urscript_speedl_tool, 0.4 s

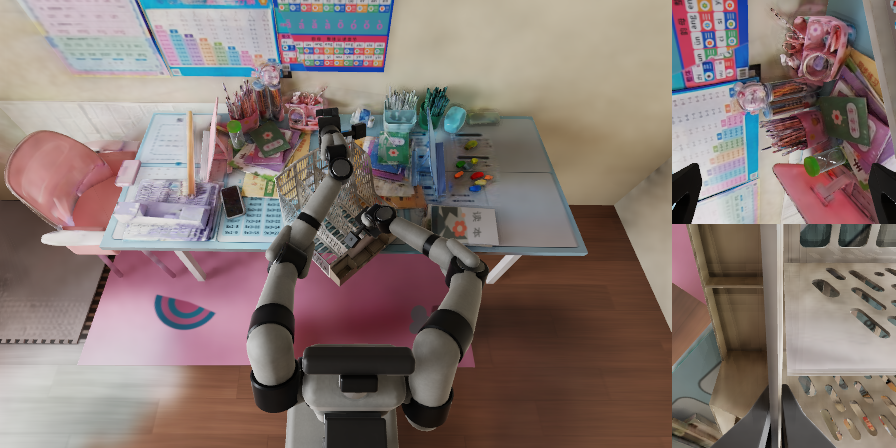R 141 1133 642, 16 98 14, -67 0 74, 4. L -24 850 865, -16 47 87, 8 88 -46, 90. Camera 1220, 1 86 51, 100 -1 0

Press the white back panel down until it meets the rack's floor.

speedl(in_tool([-0.001, 0.000, 0.000, 0.00, 0.00, 0.00]), a=5) # right
rq_move(255) # right
speedl(in_tool([-0.001, 0.077, 0.044, 0.00, 0.00, 0.00]), a=5) # left
rq_move(1) # left
